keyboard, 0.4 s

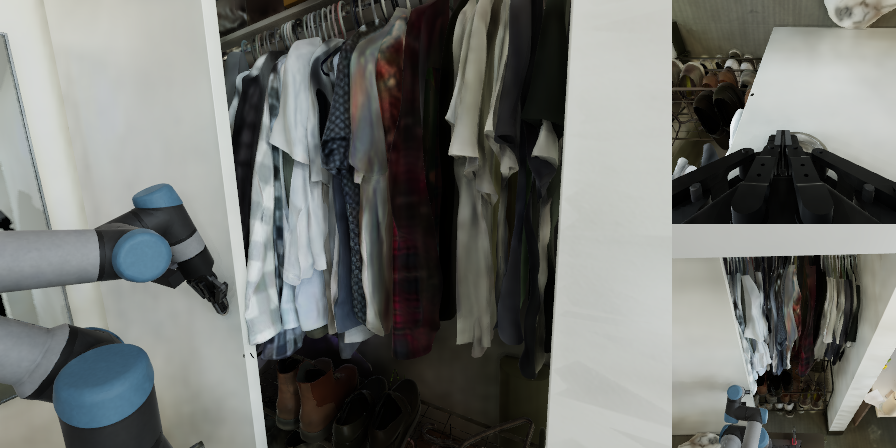R -291 304 714, 21 93 31, -83 0 56, 1. Camera 494, -1 18 98, 100 6 0

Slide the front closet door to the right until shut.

> d56 s38 x1
